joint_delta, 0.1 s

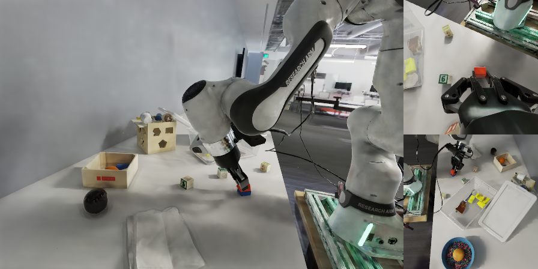R joints 9 6 9 -136 -18 111 -3, 357 50 40, -39 -40 -83, -57 81 -12, 34. Camera 357 616 358, 23 -93 -29, -96 -27 8

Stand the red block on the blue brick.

R500500500499500499500472
